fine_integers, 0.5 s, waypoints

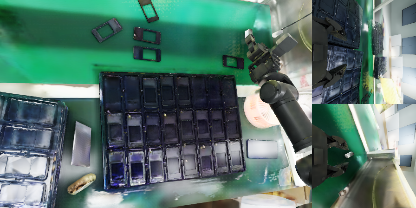R 459 -755 74, 53 -67 -52, -79 -61 -1, 53. L 482 448 219, 76 -30 -58, -37 -93 -1, 92. Camera 341 80 845, 3 -37 -93, -37 -87 33
45939,-75499,7375,21755,-10777,12242,5290,48244,44810,21906,26034,-5039,13442,9240

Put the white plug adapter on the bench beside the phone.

48448,-77017,5461,22804,-10251,11842,5216,48244,44809,21906,26034,-5039,13442,9240
